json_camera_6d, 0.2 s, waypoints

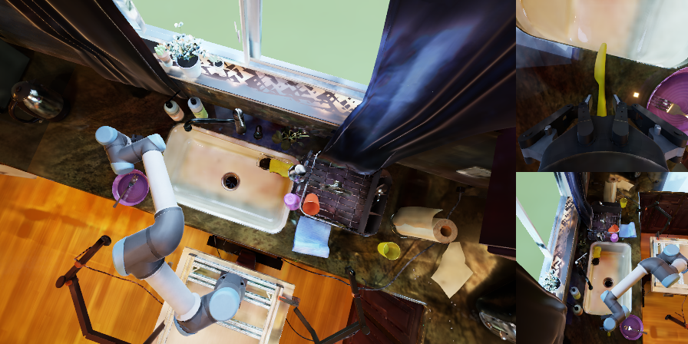R -600 -101 1277, 1 16 99, -8 98 -16, 42. Camera 1271, 0 -16 -99
{"arm": {"position": [-0.600, -0.101, 1.277], "rotation": [0.997, 0.077, -0.019, -0.079, 0.985, -0.155], "gripper": 0.042}}

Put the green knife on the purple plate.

{"arm": {"position": [-0.598, -0.101, 1.283], "rotation": [0.997, 0.077, -0.022, -0.079, 0.984, -0.158], "gripper": 0.042}}
